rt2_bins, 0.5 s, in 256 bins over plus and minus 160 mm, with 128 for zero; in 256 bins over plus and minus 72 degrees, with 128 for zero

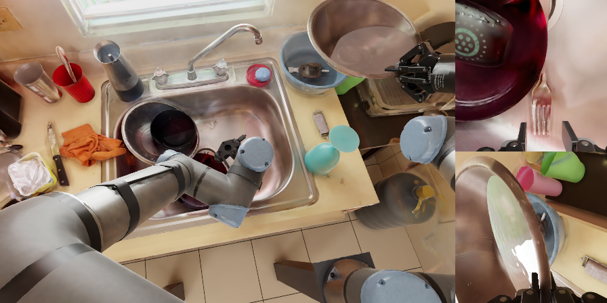R 473 -466 400, 68 20 -71, -68 -20 -70, 11. L 351 -87 83, 7 5 -100, 50 -86 -1, 39. Camera 146 -5 895, 36 -7 -93, -18 -98 0

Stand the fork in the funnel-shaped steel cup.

0 128 128 128 128 128 128 255 128 128 128 128 128 128 143
